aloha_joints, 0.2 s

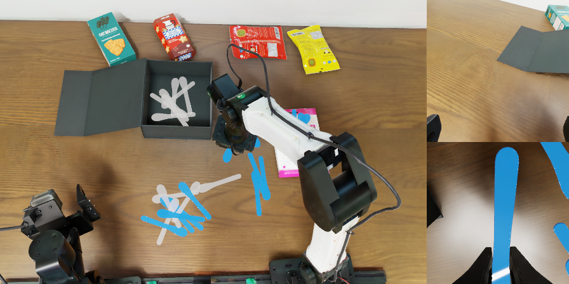R joints 26 113 77 -52 0 48, 331 -97 48, 3 1 -100, -38 -93 -2, 13. L joints 11 1 7 -29 -3 -7, 211 304 135, 89 25 -39, 30 -95 8, 90. Camera 31 45 924, 33 -10 -94, -11 -99 7
[0.184, 0.016, 0.119, -0.509, -0.060, -0.124, 1.00, 0.452, 1.968, 1.341, -0.909, 0.004, 0.844, 0.15]

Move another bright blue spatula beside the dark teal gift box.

[0.184, 0.016, 0.119, -0.509, -0.060, -0.124, 1.00, 0.445, 2.014, 1.304, -0.883, -0.001, 0.830, 0.31]
